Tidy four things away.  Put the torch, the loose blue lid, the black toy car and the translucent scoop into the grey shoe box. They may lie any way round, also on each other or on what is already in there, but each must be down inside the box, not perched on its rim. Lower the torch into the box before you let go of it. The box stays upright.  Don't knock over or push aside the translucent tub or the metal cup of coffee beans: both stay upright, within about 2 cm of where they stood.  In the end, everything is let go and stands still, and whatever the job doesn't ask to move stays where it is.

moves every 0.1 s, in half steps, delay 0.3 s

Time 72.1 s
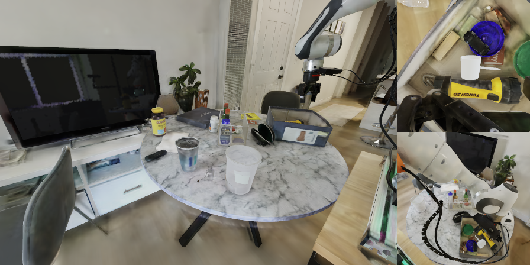C526 R657563468505598482408498460088e640437378

R503502505
R502502508
R501502510
R500502508
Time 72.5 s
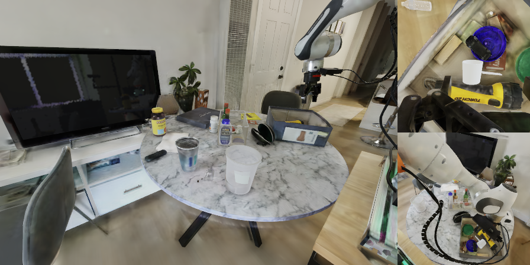C526 R658564467508598481409499459088e640437378

R500502506
hold
hold
hold
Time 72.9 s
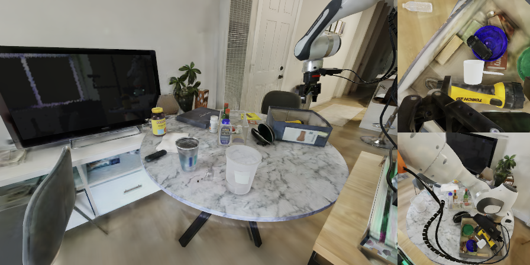C526 R658564468508598480408500460088e640438378

hold
hold
hold
hold
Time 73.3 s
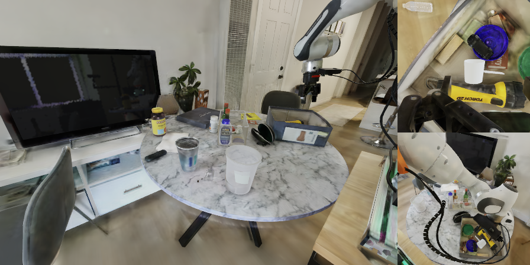C526 R659564468508598480408500460088e640438379

hold
hold
hold
hold
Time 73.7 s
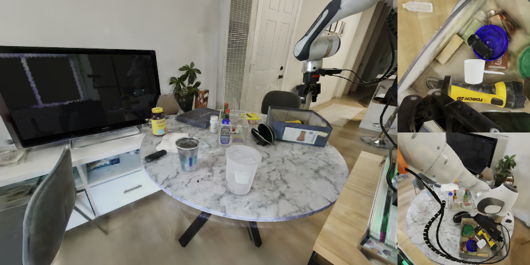C526 R659564468508598480408500460088e640438379

hold
hold
hold
hold
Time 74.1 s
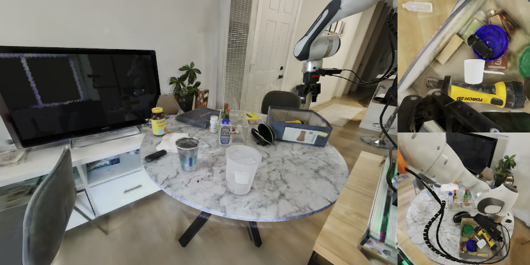C526 R659564468508598480408500460088e640438379

done
